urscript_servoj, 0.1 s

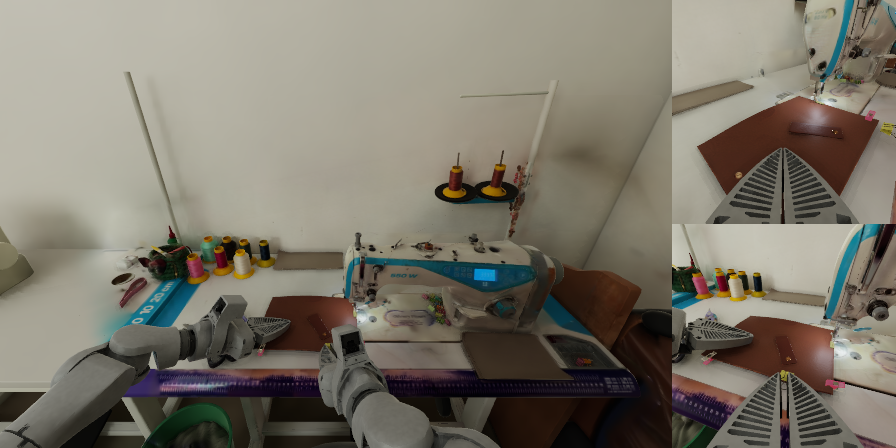R joints -93 -10 -38 -144 9 -59 -29, 292 37 57, 81 25 -53, 30 -95 0, 7. L joints 82 42 2 -105 -24 19 -40, 400 158 20, 60 -67 -44, -75 -66 -1, 0. Base. Camera -124 24 583, 89 0 -45, 0 -100 0
servoj([-1.6317, -0.1714, -0.6583, -2.5050, 0.1593, -1.0219, -0.5121]) # right
rq_move(240) # right
servoj([1.4236, 0.7403, 0.0323, -1.8290, -0.4176, 0.3257, -0.6909]) # left
rq_move(255) # left
set_base([0.000, 0.000, 0.0000])

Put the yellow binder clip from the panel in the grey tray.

servoj([-1.6470, -0.1940, -0.6248, -2.5285, 0.1722, -1.0228, -0.4916]) # right
rq_move(255) # right
servoj([1.4229, 0.7421, 0.0351, -1.8264, -0.4163, 0.3353, -0.6891]) # left
set_base([0.000, 0.000, -0.0004])
